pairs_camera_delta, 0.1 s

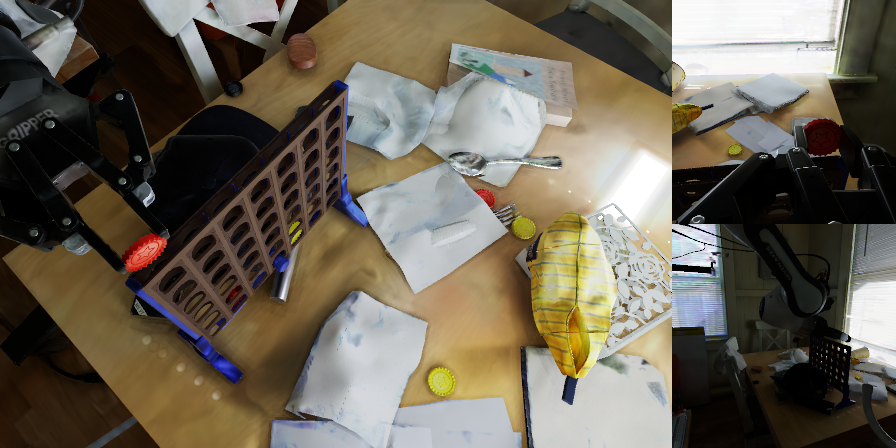R -140 12 296, 69 73 2, -68 65 -33, 30. Camera 548, 1 -45 -89

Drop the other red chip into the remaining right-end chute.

position x=+0 y=+0 z=+2 rotation rx=+0.4 ry=-0.3 rz=-0.1 grip=-30
